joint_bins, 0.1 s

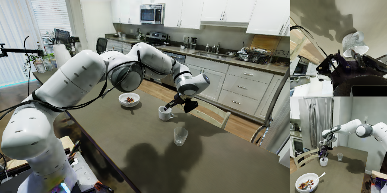R joints -18 50 7 -72 31 106 -114, 704 -25 68, -7 58 -81, -100 -1 9, 49. Camera 6 -500 617, 62 62 -49, 72 -70 2

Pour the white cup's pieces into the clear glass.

128 128 128 128 128 128 128 145
